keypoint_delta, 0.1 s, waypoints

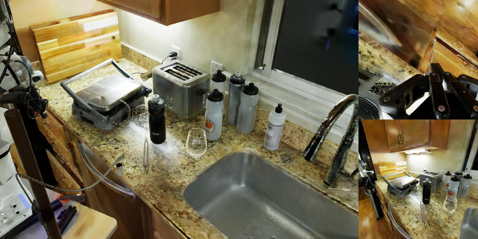R -626 776 1150, 24 97 7, -94 21 26, 0. Camera 830, 0 57 82, 100 0 0

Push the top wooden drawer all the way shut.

R488541516508497506500499510
